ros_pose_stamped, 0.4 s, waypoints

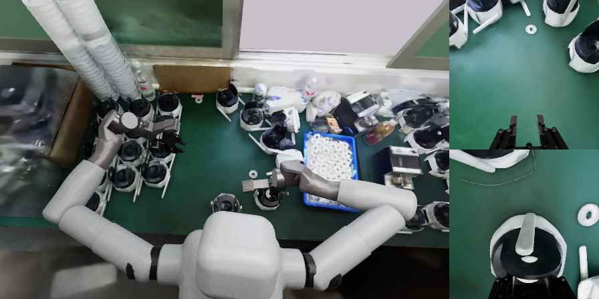R 286 -181 92, 0 0 -100, 100 6 0, 40. L 439 214 205, -2 -67 -74, -100 3 0, 28. Camera 30 34 1145, 40 0 -92, 4 -100 2
right_pose: {position: {x: 0.2858, y: -0.1807, z: 0.0916}, orientation: {x: -0.685, y: -0.729, z: -0.002, w: 0.000}}
right_gripper: {position: 0.0401}
left_pose: {position: {x: 0.4392, y: 0.2136, z: 0.2050}, orientation: {x: 0.650, y: -0.670, z: 0.249, w: 0.259}}
left_gripper: {position: 0.0282}

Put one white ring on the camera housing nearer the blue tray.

right_pose: {position: {x: 0.2850, y: -0.1808, z: 0.0875}, orientation: {x: -0.685, y: -0.729, z: -0.001, w: 0.001}}
right_gripper: {position: 0.0319}
left_pose: {position: {x: 0.4387, y: 0.2143, z: 0.2046}, orientation: {x: 0.648, y: -0.670, z: 0.251, w: 0.263}}
left_gripper: {position: 0.0292}
